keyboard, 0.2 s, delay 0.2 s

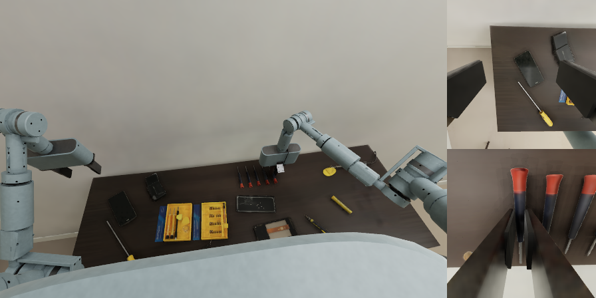R 225 837 520, -1 100 1, -99 -1 -14, 10. L -472 606 382, -2 98 21, 99 -1 14, 88. Base. Head -9 52. Camera 863, 0 79 62, 100 0 0

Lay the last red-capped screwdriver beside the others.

R> f2 s1 z21 L> x1
